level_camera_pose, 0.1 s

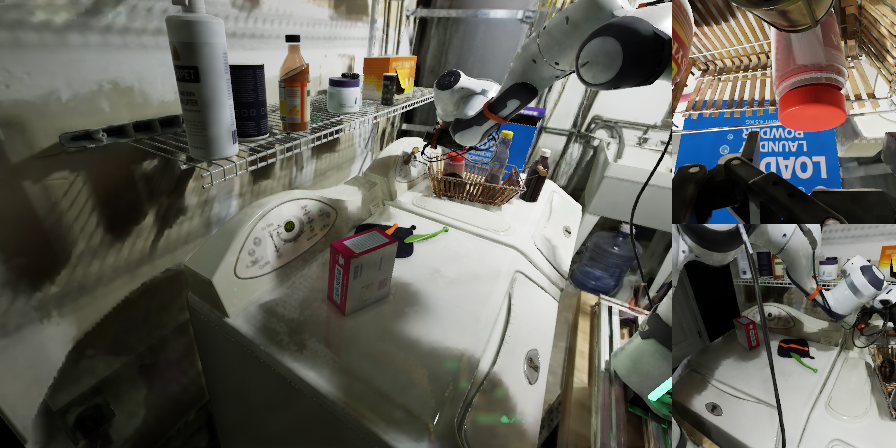R 450 334 1156, 42 71 57, -81 0 59, 84. Camera 499, 3 51 86, 100 -6 0
R612584539542571557419500559084

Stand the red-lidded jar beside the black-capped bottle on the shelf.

R616591545541571558419499559084
